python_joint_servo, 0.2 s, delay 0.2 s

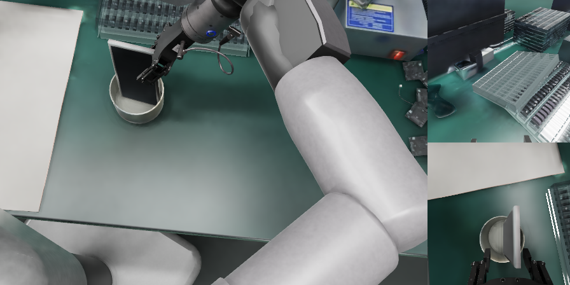R joints 87 22 -106 -73 46 25 66, 389 26 132, -31 39 -87, 94 28 -21, 48. L joints 7 19 -21 -117 3 55 -43, 467 326 166, 79 -21 -58, -26 -96 -1, 70. Camera 130 -196 873, 26 8 -96, 52 -85 7
right.servo_j([1.520, 0.379, -1.848, -1.277, 0.799, 0.433, 1.147])
right.gripper.move(0.048)
left.servo_j([0.126, 0.333, -0.362, -2.046, 0.049, 0.954, -0.748])
left.gripper.move(0.070)

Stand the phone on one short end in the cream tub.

right.servo_j([1.637, 0.404, -1.828, -1.232, 0.810, 0.431, 1.294])
right.gripper.move(0.066)
